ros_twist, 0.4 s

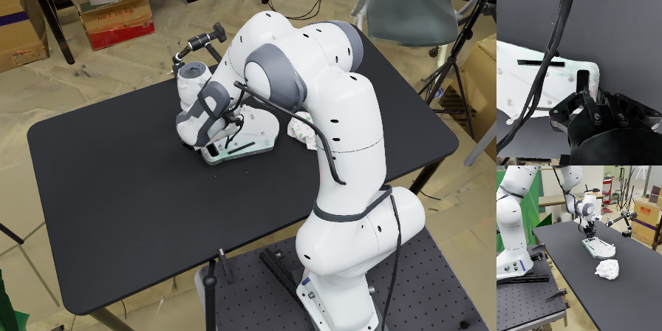R 525 193 26, -1 0 -100, -18 98 0, 22. Camera -218 303 1100, 50 -18 -85, -33 -94 0

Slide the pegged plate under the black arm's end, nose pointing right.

twist: {linear: {x: 0.000, y: 0.000, z: -0.025}, angular: {x: 0.00, y: 0.00, z: 0.00}}
gripper: {position: 0.000}
